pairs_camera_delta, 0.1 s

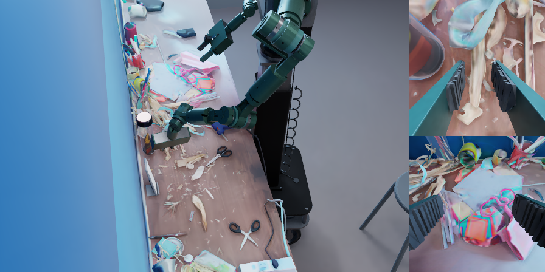R -12 -383 2414, -71 57 42, -13 -70 70, 80. L -158 46 2205, -18 30 94, 95 -21 24, 32. Base. Camera 1577, 0 -72 -69

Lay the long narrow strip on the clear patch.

R: position x=+0 y=+0 z=+0 grip=-1 | L: grip=-1 | base forward=+0 left=+0 turn_left=+0.0
